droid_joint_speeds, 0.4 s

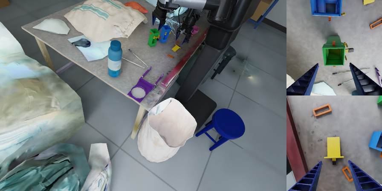R joints -44 -29 65 -114 -42 86 -96, 222 -1 70, 0 25 -97, 100 -2 0, 64. L joints -79 55 -75 -98 81 79 131, 385 163 174, 1 0 -100, -97 26 0, 74. Camera -246 1158 868, 29 -51 -81, -72 -67 17

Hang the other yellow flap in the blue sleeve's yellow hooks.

[0.06, 0.12, 0.14, 0.29, 0.18, -0.22, -0.06, 0.38, 0.00, 0.00, 0.00, 0.00, 0.00, 0.00, 0.00, 0.28]
